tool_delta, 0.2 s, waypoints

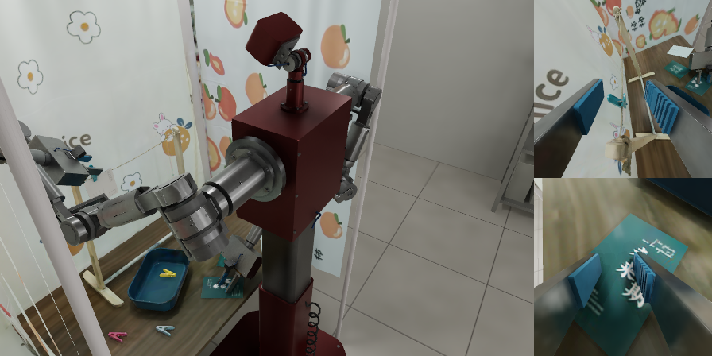R -147 1124 937, -50 76 -42, -65 0 76, 36. L -513 649 986, 31 59 75, 68 41 -61, 46. Camera 1142, 0 58 82, 100 0 0

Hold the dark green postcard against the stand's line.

R500500500500500500501 L500500500500500500501
